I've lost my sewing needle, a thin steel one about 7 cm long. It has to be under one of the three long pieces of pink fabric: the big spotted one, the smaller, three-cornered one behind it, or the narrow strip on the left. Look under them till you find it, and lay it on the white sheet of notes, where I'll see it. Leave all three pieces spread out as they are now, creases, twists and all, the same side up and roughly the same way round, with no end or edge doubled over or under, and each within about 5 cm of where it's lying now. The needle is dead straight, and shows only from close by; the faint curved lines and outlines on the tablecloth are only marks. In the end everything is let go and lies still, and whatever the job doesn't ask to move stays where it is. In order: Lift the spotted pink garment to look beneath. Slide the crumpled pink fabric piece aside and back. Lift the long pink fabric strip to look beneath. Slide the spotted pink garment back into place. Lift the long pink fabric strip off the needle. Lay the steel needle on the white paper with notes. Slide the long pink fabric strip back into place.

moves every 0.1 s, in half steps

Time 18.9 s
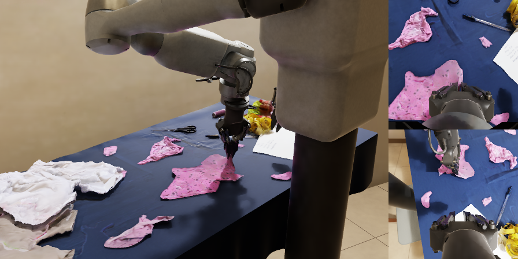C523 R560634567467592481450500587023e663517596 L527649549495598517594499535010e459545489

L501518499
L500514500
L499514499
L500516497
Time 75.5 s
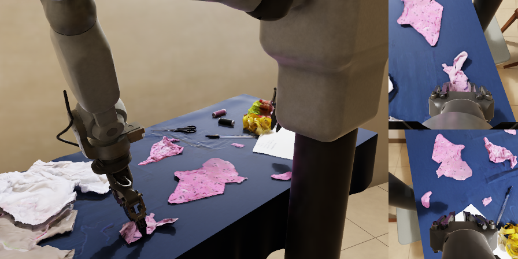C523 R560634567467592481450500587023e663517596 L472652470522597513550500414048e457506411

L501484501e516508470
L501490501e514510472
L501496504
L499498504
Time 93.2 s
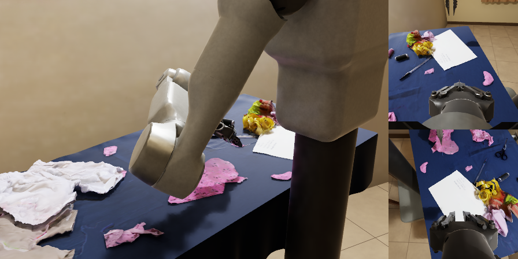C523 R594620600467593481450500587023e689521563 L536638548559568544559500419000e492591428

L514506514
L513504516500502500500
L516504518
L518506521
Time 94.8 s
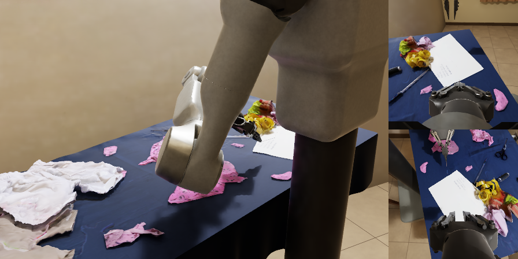C523 R594620600467593481450500587023e689521563 L552641563560567543557501418000e502599444

L514504514
L513506513
L516508516
L520508520500502500500
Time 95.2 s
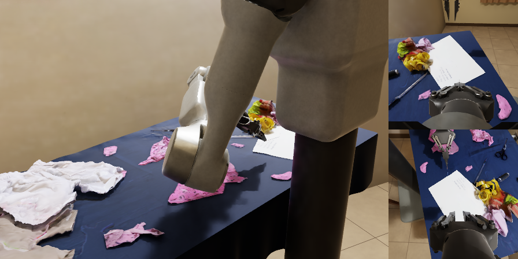C523 R594620600467593481450500587023e689521563 L555642566561567542557500418000e505600448

L518508521
L518508521
L518508521
L517508520
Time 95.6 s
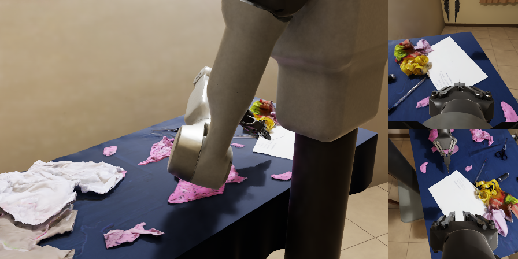C523 R594620600467593481450500587023e689521563 L560644570561567542556500417000e507601452

L516510518
L514514514
Re499490504 L514516511
Re499490504 L513514513
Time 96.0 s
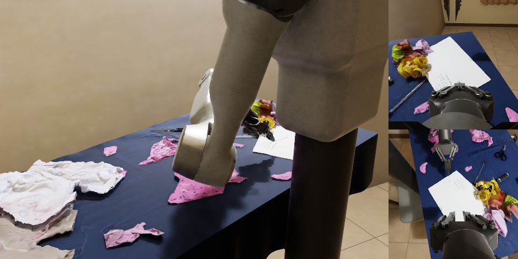C523 R594620600467592481450500587023e689520563 L563646573561567542557500418000e509601455

L511512511
L510510510
L508510508
L506506506e487496513
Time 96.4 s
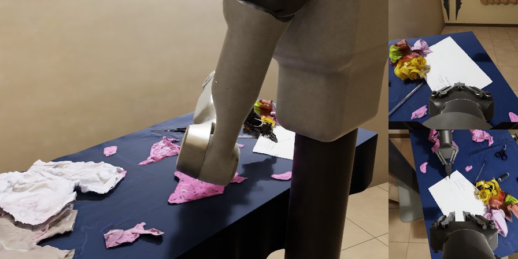C523 R594620600467593481450500587023e689520563 L565647575561567542557500418000e510602457

L503508506e486494511
L501510504
L504510504
L507506504
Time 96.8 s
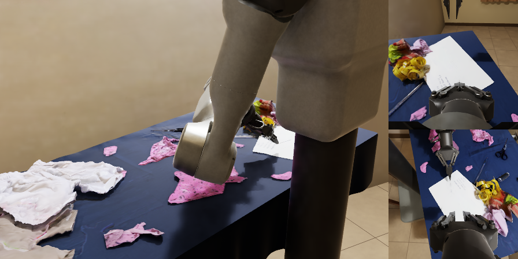C523 R594620600467593481450500587023e689520563 L566649576561567542557500418000e509601458

L506508506
L506508506
L506510503e489496511
L504508504e486496511
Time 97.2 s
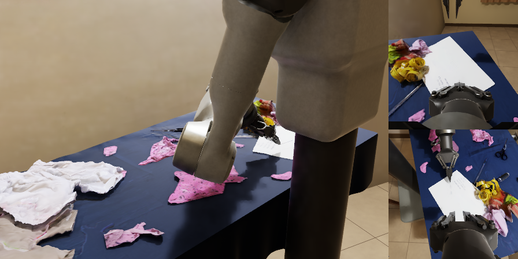C523 R594620600467593481450500587023e689520563 L567650577561567542557500418000e509601459

L503510503
L504508504
L507508504
L506508506
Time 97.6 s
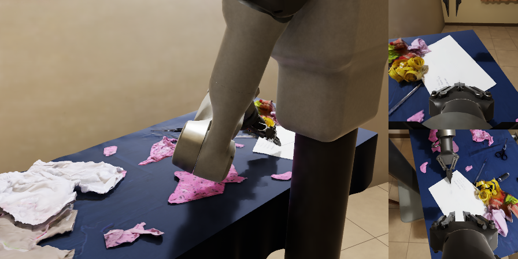C523 R594620600467593481450500587023e689520563 L568652577561567542557500418000e508601460

L503508503e490496510
L501504501e489496508
L497502500
hold
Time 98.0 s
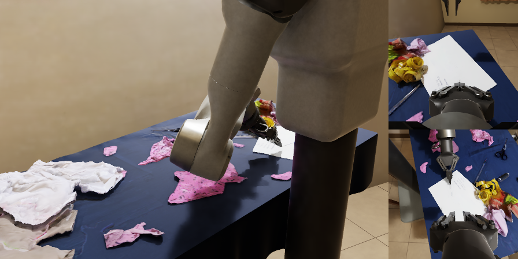C523 R594620600467593481450500587023e689520563 L569652578561567542557500418000e507601460

hold
L497504500
L497506500
L500504500497502500520
L500502500499502499520
L500498503500500500515
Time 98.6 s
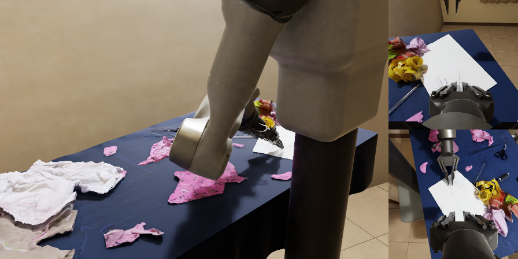C523 R594620600467593481450500587023e689520563 L569653578561567541556500417017e507600461

hold
hold
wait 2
L499470499
L496442496
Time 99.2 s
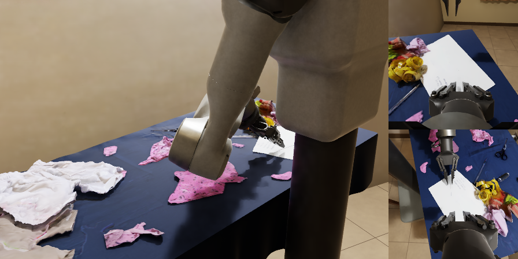C523 R594620600467593481450500587023e689520563 L569650577561568541556499417019e506600460

L467422484503500500520
L443416469503500500520
L458448480501500501514
L489478497
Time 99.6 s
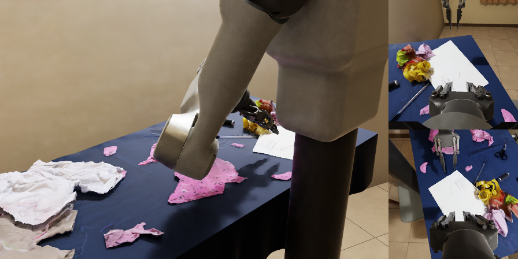C523 R594620600467593481450500587023e689520563 L561638573561568541556500417038e500598457

L503496497
hold
hold
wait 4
Le475488503
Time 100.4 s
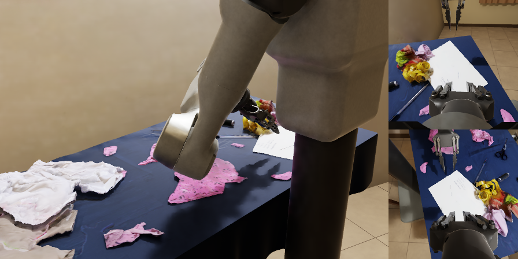C523 R594620600467593481450500587023e689520563 L562637573561568541556499417039e499598457

Le448474507
L494502503e436466513
Le436462516
L497504500e432456517
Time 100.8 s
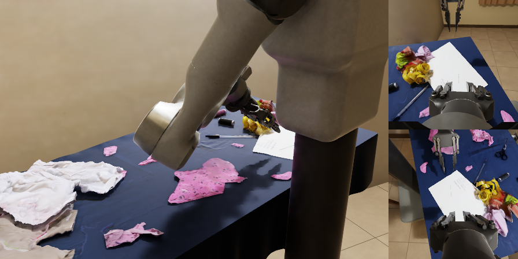C523 R594620600467593481450500587023e689520563 L562637573562567541555500417039e489592460

L494506497e426448520
L494506497e425442524
L493506496e425438527
L493506496e428434530
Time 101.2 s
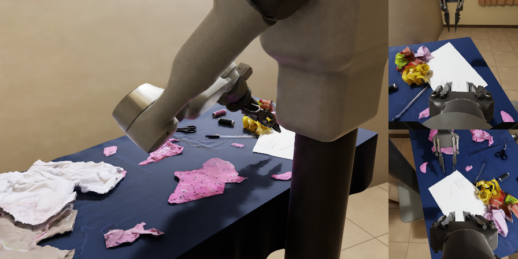C523 R594620600467593481450500587023e689520563 L562637573562567541555500417039e479584464

L492508497e432432531
L492506497e436428535
L489506497e439424538
L489506497e443422540
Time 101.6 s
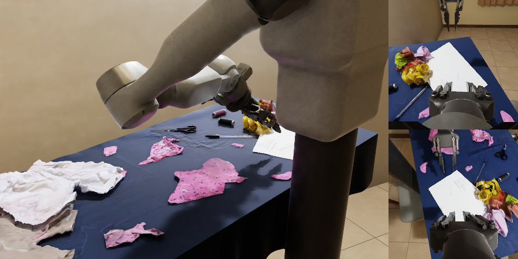C523 R594620600467593481450500587023e689520563 L563637573562567541555500416039e470574470

L490506499e449422542
L490506499e455420545
L489506500e459416547
L490506499e465416549
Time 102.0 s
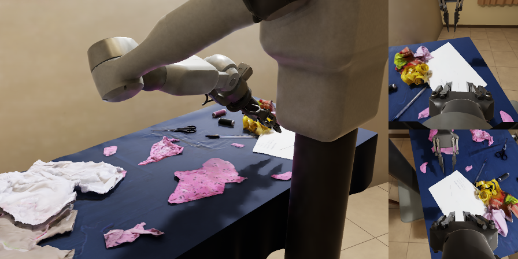C523 R594620600467593481450500587023e689520563 L563637573562567541555500416039e463563477

L487506499e469414551
L489506500e475414554
L489504500e482414555
L486506500e487412555
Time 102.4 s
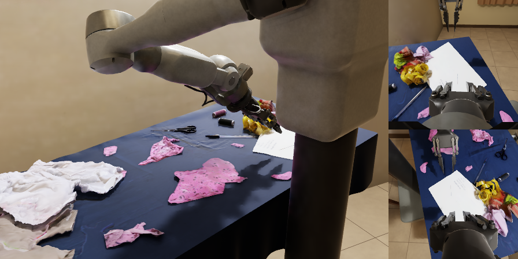C523 R594620600467593481450500587023e689520563 L563637573562567540555500416039e460551485

L486506500e492412557
L487504501e499414558
L487504501e504414558
L487504501e508414559
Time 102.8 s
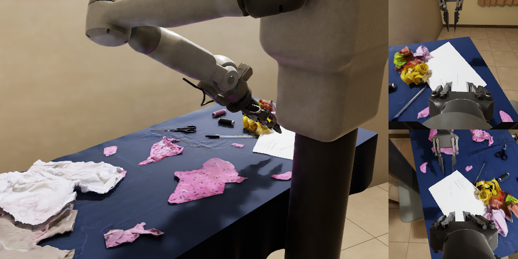C523 R594620600467593481450500587023e689520563 L563637573562567540555500416039e460540493

L487504501e514418557
L487504501
L489504503
L493502501
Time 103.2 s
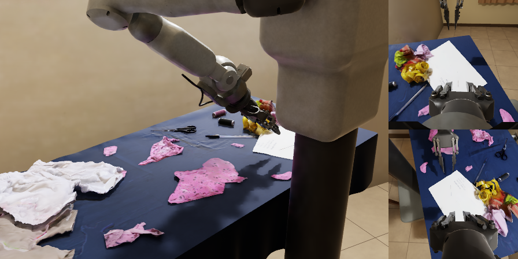C523 R594620600467593481450500587023e689520563 L562638572561568540555500417039e461534498

L496498504
L496500501
hold
hold
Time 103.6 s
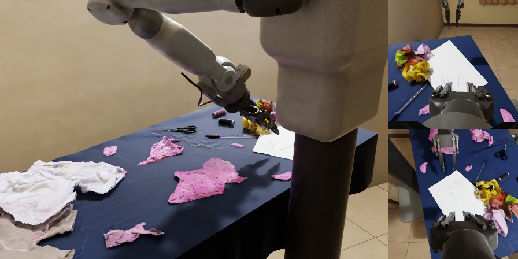C523 R594620600467593481450500587023e689520563 L561638573561568541556500417039e461531499

hold
hold
hold
hold
L476498484496492501516
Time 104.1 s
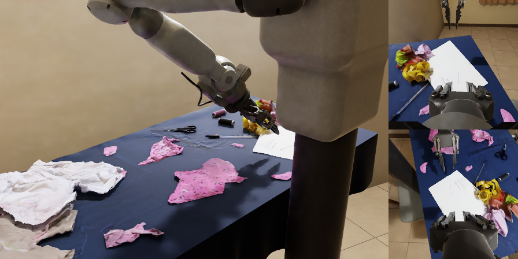C523 R594620600467593481450500587023e689520563 L560637572560568541557500418042e461530499

L451496467492484506516
L446496463490484507511
L453492462489484506500
L448494459489482506500e472488446
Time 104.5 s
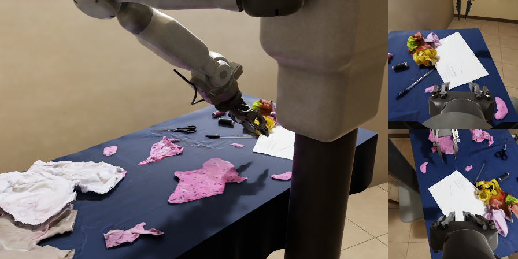C523 R594620600467593481450500587023e689520563 L549637565551574543567497426055e456526491

L452494463490486504500e476490451
L453492465490484504500
L446490463490482507500
L452494463490486504500
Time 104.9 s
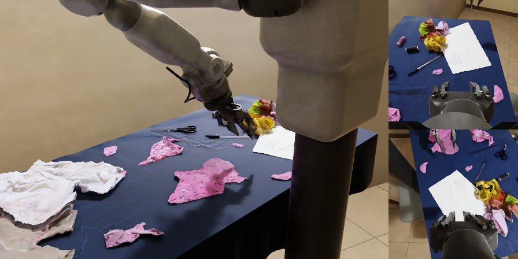C523 R594620600467593481450500587023e689520563 L538636558543579543576495435055e451523481

L453494462490486504500
L445496459487482507500
L453494462490484507500
L453494462492484506500
